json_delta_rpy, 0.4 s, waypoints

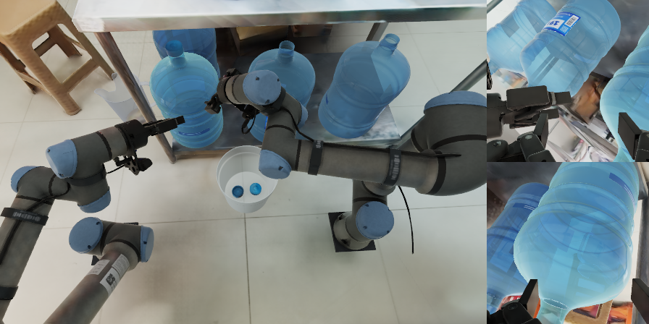R 397 40 526, 57 43 -70, -78 54 -31, 85. L 274 154 551, 60 -66 -44, 34 72 -61, 67. Camera -167 -26 1181, 43 -2 -90, -5 -100 0

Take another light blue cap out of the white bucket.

{"right": {"position": {"x": -51.6, "y": 0.5, "z": -122.8}, "rotation": {"roll": -19.6, "pitch": 12.6, "yaw": 6.1}}, "left": {"position": {"x": 0.0, "y": 0.0, "z": -0.1}}}
